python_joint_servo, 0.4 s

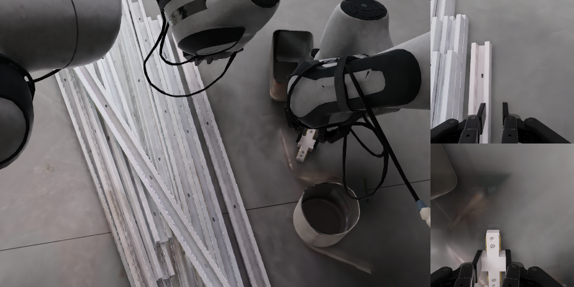R joints 2 25 16 -127 -1 144 39, 483 -207 17, -14 6 -99, -37 -93 0, 33. L joints -16 56 -28 -75 55 117 -80, 662 28 39, 27 30 -91, 32 -92 -21, 26. Camera 47 -35 883, 43 2 -90, 6 -100 0
right.servo_j([0.036, 0.435, 0.277, -2.223, -0.015, 2.517, 0.678])
right.gripper.move(0.033)
left.servo_j([-0.271, 0.977, -0.497, -1.306, 0.961, 2.050, -1.404])
left.gripper.move(0.026)

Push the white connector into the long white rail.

right.servo_j([0.036, 0.435, 0.278, -2.223, -0.015, 2.517, 0.678])
right.gripper.move(0.000)
left.servo_j([-0.269, 0.974, -0.496, -1.305, 0.936, 2.048, -1.385])
